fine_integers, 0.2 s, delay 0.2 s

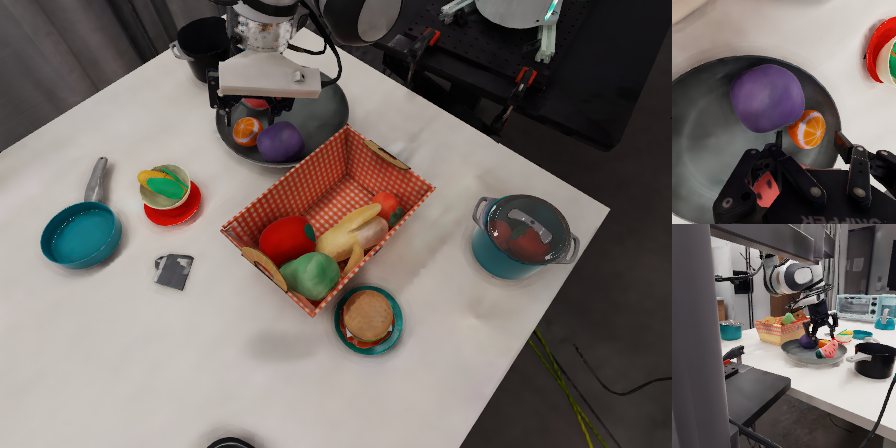R 521 -269 50, 20 -19 -96, 70 -65 27, 70. Camera 811 119 550, -37 -26 -89, -56 83 0
52142,-26873,5028,26409,11496,1528,7025

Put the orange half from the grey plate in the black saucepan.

52766,-27384,3344,26370,11502,1541,7023
